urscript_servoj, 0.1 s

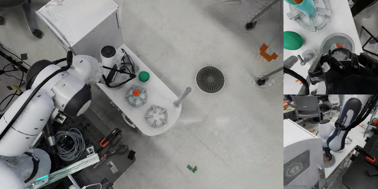R joints 9 73 5 -91 -19 161 -36, 556 172 32, -5 -1 -100, -91 42 4, 65. Camera 391 -257 1376, 15 17 -97, 75 -66 0
servoj([0.1626, 1.2827, 0.0960, -1.5928, -0.3348, 2.8186, -0.6268])
rq_move(67)

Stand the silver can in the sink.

servoj([0.1732, 1.4159, 0.0976, -1.4420, -0.3527, 2.8393, -0.6758])
rq_move(182)
